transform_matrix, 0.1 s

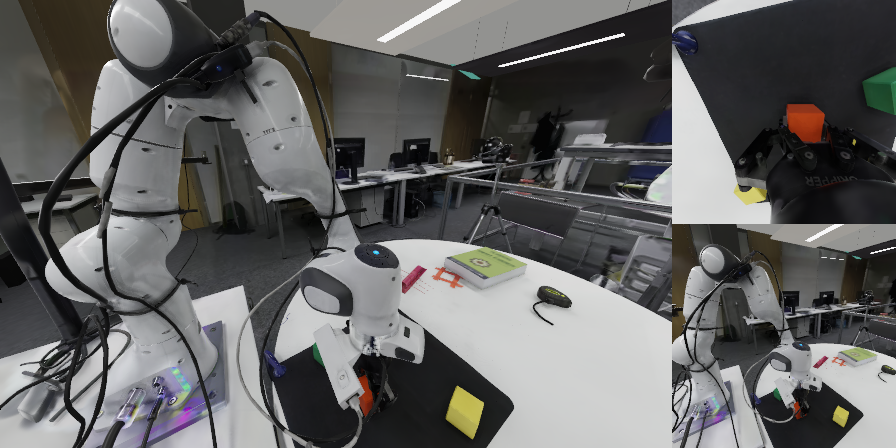R 363 -260 29, -1 -1 -100, 10 100 -1, 50. Camera 174 -492 540, 42 83 -37, 88 -46 -3
matrix: -0.995 0.098 -0.008 0.363 0.098 0.995 -0.009 -0.260 0.007 -0.009 -1.000 0.029; gripper: 0.050

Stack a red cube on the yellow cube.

matrix: -0.997 0.081 -0.005 0.372 0.081 0.997 -0.001 -0.244 0.005 -0.002 -1.000 0.091; gripper: 0.010
